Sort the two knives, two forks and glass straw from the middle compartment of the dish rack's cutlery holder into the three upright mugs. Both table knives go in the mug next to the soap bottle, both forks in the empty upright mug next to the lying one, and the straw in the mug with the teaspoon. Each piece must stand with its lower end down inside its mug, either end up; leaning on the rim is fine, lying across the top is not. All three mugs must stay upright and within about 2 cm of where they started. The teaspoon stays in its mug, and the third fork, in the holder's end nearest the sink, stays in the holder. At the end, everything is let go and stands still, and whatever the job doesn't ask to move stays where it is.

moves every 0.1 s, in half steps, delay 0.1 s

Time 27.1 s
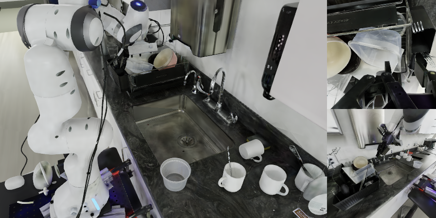C536 R457625547482583553407503464037e433547403

R410516590500456502500
R428522573500464502500
R441526562500468504500
R461524545500476504500
R476520533500482504500
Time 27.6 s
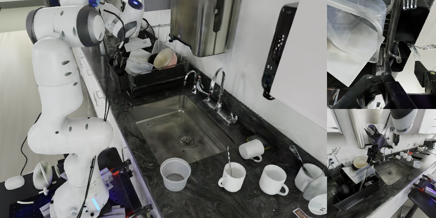C536 R444629559472583547416502445037e430550416

R489510522500488504500
R496502513500494504500
R499496506501496506500
R498494502501498506500
R498494500501498506500
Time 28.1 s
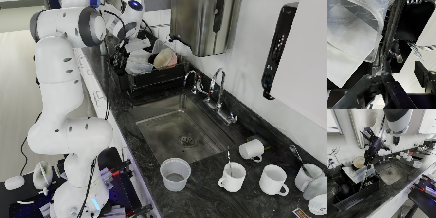C536 R442632562470584545419503441037e430553421

R498496500501498506500
hold
hold
hold
hold
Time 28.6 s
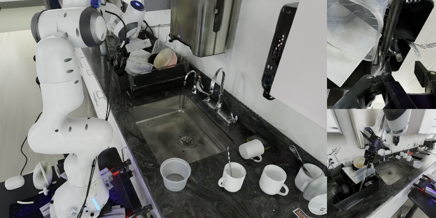C536 R442631562467583545420501440037e430553421

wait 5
R501502506
R499506510
R500508514
R498512516
R496514515
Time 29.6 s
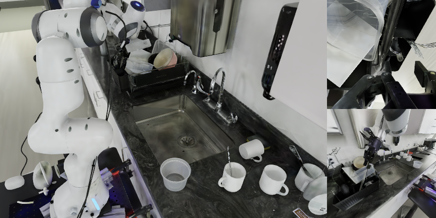C536 R441632563467583545420501440037e430553422

R496514513
R496514513
R496514513
R497512512
R497512512
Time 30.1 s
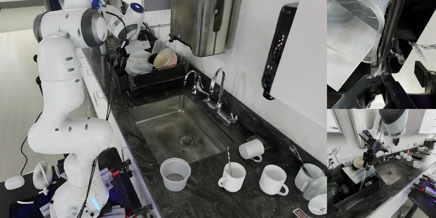C536 R440635565466583544420500440037e430554425

R497514512
R499512512
R499514512
R500514514504502500500
R499512512
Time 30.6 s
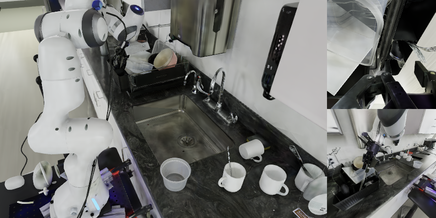C536 R439637566466583544420499440037e430555426

R499514512
R499516512
R499514512
R497514512
R497516510
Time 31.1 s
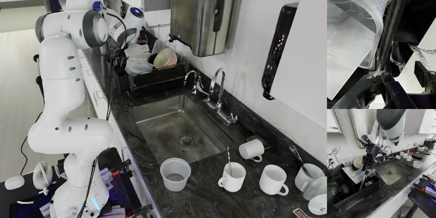C536 R438640567465583544420498440037e429556428

R499512510
R501508508
R503504508
R505500505
R505498505
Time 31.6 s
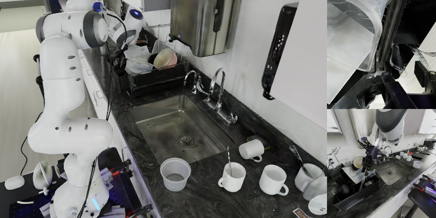C536 R437642567465583544420498439037e429557429

R505498505
R502500504
hold
hold
hold
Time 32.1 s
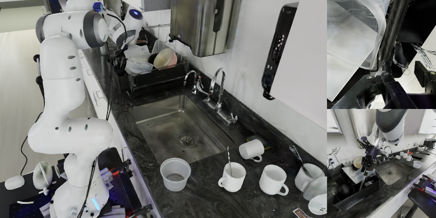C536 R438641568466583545420500440037e429557429

R500502496
R500502496
R500500496
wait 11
R500498498502498500463
R500500498502498500463
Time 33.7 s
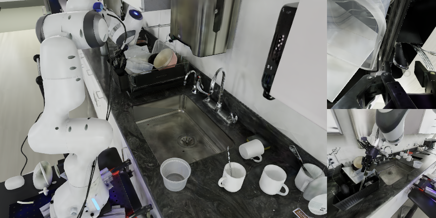C536 R438641568466583545420500440033e429557429

R500500498500500500466
R500500498500500500476
R500500500500500500485
R500500500500500500491
R500500500500500500491
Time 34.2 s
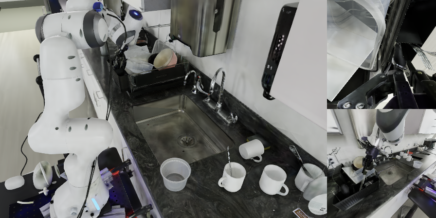C536 R438641568466582546420501440009e429556428

R500500500500500500491
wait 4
R503484494496500500491
R506466487492500501491
R513432476492500501491
R520402467492500501491
R528380462492500499491
R531370460494502499491
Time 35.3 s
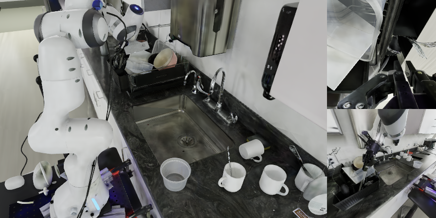C536 R438633566465582545421500439009e430554424

R532378462492502499491
R530392464492502497491
R529414470492502497491
R525430477492502497491
R522452485492504497491
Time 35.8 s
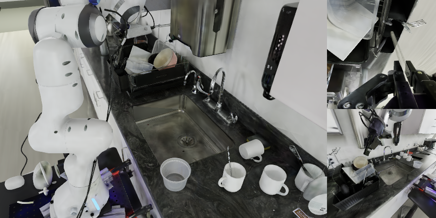C536 R442609559464581546421500439009e432550415

R521466489489504495491
R517484494489504495491
R516494498489504495491
R516500498491504495491
R516502500492502497491
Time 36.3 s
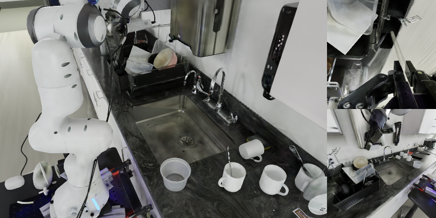C536 R443604558464581546421499439009e432549413

R516502500492502497491
R516502500492502497491
R514502502494504497491
R509504507496502497491
R503506508
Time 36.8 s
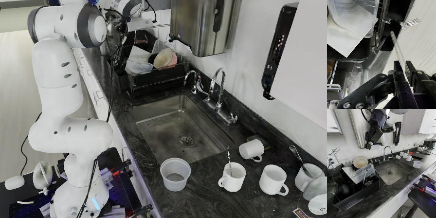C536 R445604556465583544420498440009e433549413

R499506508
R497504506
hold
hold
R498496498
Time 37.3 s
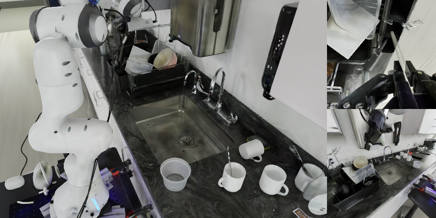C536 R445605558466584543420498440009e433550415

R500498496
R500498496
R500498496
R500498496
R500498496
R500500496
R500500496
R500500496
R500500496
R500500496
R500500496
R500500496
R500502496
R500502496
R500502496
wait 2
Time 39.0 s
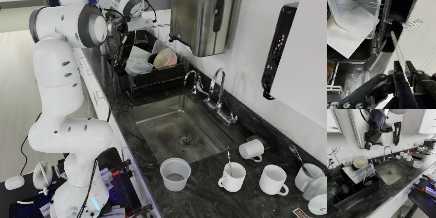C536 R445605557466584543420498440009e432550414

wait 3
R501486496500502500491
R505470489500504500491
R511444462498512502491
R514424436498518502491
R523426390497528504491
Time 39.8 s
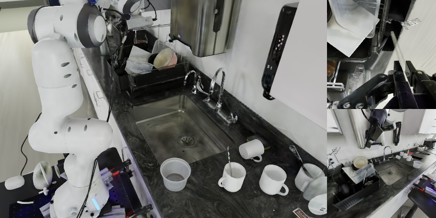C536 R446601555467584544419499442009e433549410

R528438353495534507491
R537468324495540509491
R541490310495542509491
R547512309497542506491
R550524315499542504491
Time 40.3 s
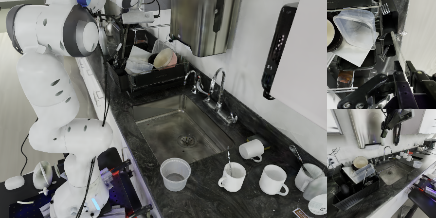C536 R454591530474585546408494461009e433545386

R557532324500542500491
R562534329500542498491
R570536334501542496491
R575534340501542496491
R581532343501542494491
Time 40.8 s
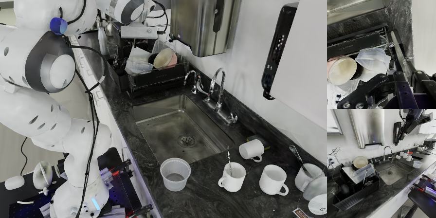C536 R468597494486586548401491486009e425550356

R586530344501542492491
R588528346499542492491
R590528346497542492491
R594526345497540492491
R596526347497540494491
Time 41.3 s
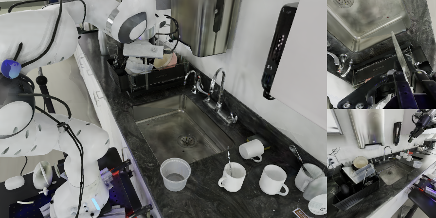C536 R485604465502588548401496511009e411560340

R598524349497540494491
R600522349497540492491
R602520350495540493491
R604518350495540493491
R606518350495540493491
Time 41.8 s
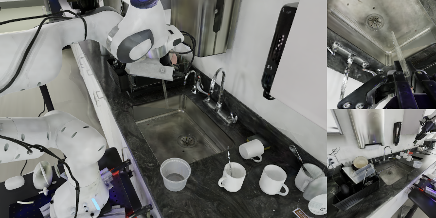C536 R504609437517589543406501535009e398567337

R609518352495540493491
R613516353495538491491
R619516354497538488491
R624520358495538489491
R628524359495538489491
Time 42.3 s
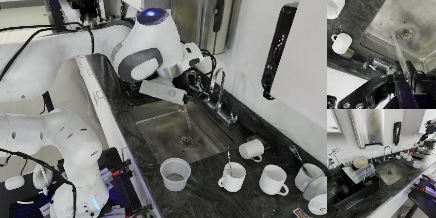C536 R521613410531588535418506557009e392567341

R627526373493534491491
R629526383491532493491
R623526404491528493491
R619528419491526495491
R607528438491520495491
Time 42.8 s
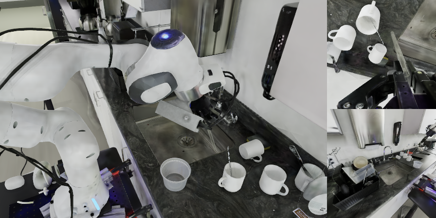C536 R537619393540587529429509570009e395561347

R597526452492518497491
R580518466492512497491
R566510476494510497491
R552500483496506497491
R541492489498504498491
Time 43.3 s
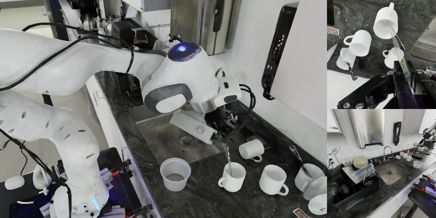C536 R548626387542588522435512575009e404555352

R533486490
R531484492
R527486493
R527486493
R523490493
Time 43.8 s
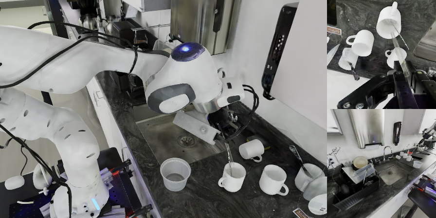C536 R550625386543588522436513576009e406554353

R518494496
R510498501
R504500503
hold
hold
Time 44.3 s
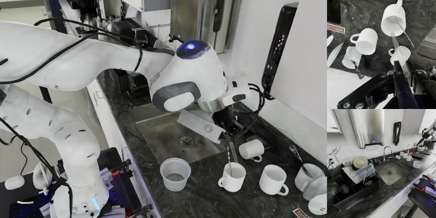C536 R553624385543588521437513576009e408553354

R496498500
R496498500
R496498500
R496498500
R496498500
R496498500
R496498500
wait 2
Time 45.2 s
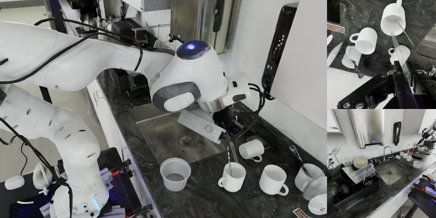C536 R553624385543588521436513576009e408553354

hold
R496502500
R496504500
R496504500
R504516500
R512528497
R518546496
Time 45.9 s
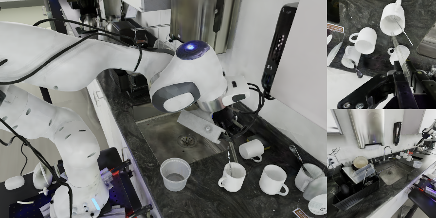C536 R552624386543588522436513576009e408553354

R522564495
R524576499
R526580501
R526580501
R526578499
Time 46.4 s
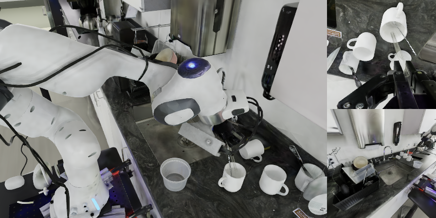C536 R554636385543587522436512576009e413551355

R522572499
R518568500
R514554500
R512544501
R512526499
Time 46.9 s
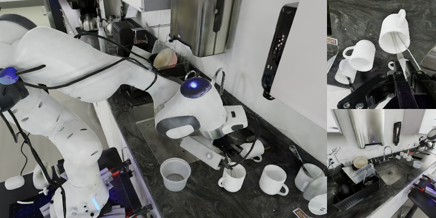C536 R555647385543588522436512576009e420550357

R512516499
R512508499
R510504501
R510504501
R510504501
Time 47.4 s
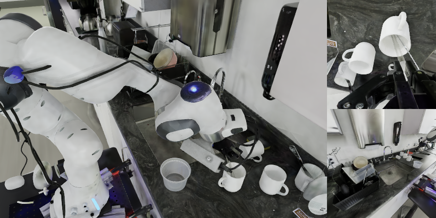C536 R556649385543588522436512576009e422549357

R510504501
R508504499
R506500499
R504498498
R504496498
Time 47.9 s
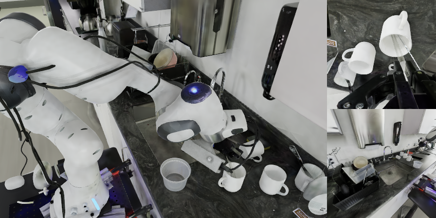C536 R556650385543588522436513576009e423549358

R504496498
hold
hold
hold
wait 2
R498500500500500500525
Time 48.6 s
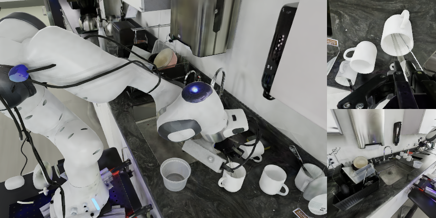C536 R557650385544587521437513576009e423549358

R498500500500500500525
R498500500500500500524
R498500500500500500515
R498500500500500500506
hold
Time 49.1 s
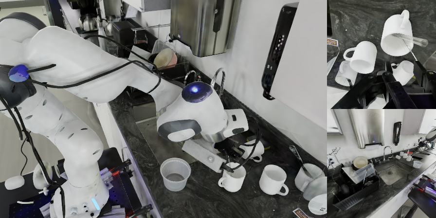C536 R557650385544587521437513576034e422549358

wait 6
R489488505500502502500
R479474509500502504500
R458462537503504510500
R439450564504506514500
R424452600504508518500
R412458624504510520500
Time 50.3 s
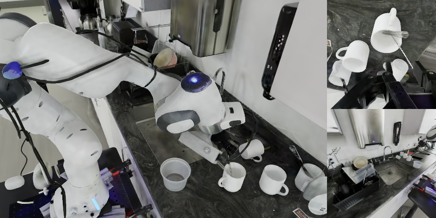C536 R551644394538590523436508577034e418549358

R404472637504512520500
R400482639504512520500
R400488639504512520500
R401490641506512519500
R399490647507512521500
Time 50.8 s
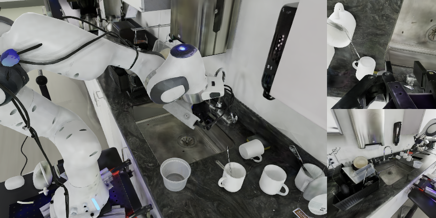C536 R535640421528593524439498579034e413549360

R400492649507512521500
R400492649507512521500
R401490647506512519500
R405488645506514519500
R407488644504514520500
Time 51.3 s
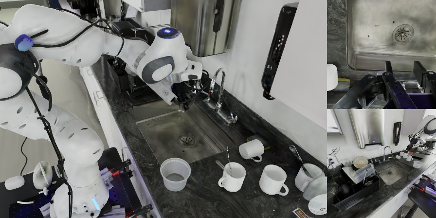C536 R516638450519594528443487581034e413549362

R409488646504514520500
R411490648503512522500
R412490650503512522500
R412490652503512522500
R412488652502514520500
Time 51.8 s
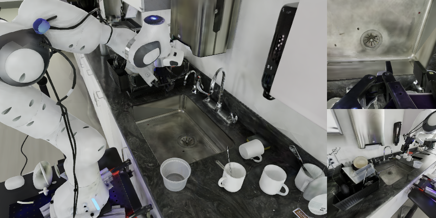C536 R498635477510594531449478583034e417547368

R410486652502514520500
R410486652502512520500
R408484652503512522500
R410484654503512522500
R408484654503514522500
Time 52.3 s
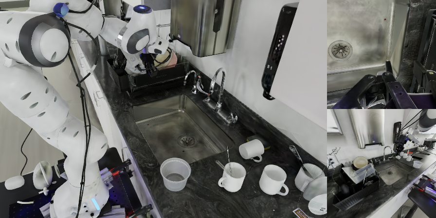C536 R479631505501594535455469584034e423545380

R408484656502514520500
R406486657502514520500
R408486656504512520500
R409488658505512522500
R418492651504514520500
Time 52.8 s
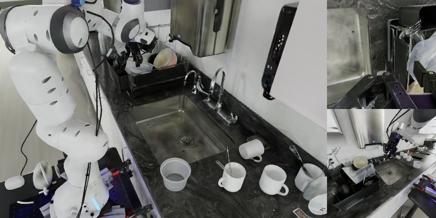C536 R460628531494592538463462585034e428545395

R425496644504514520500
R438502631504512518500
R446508619506512515500
R460516600504510514500
R470524584503510512500
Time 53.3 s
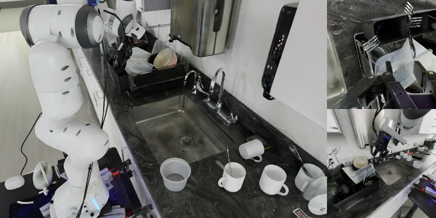C536 R447628551487590541470457585034e432548409

R482526565503510510500
R490524550503508508500
R494516533503508506500
R497508523500506504500
R498502516500506504500
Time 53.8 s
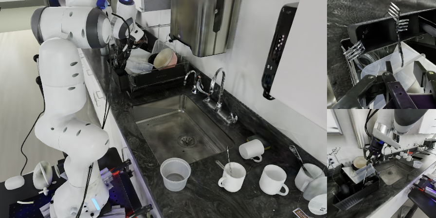C536 R445632558485589542473455585034e435550416

R498498514500506502500
R497500512500506502500
R497502510500506502500
R499502508
R501504508
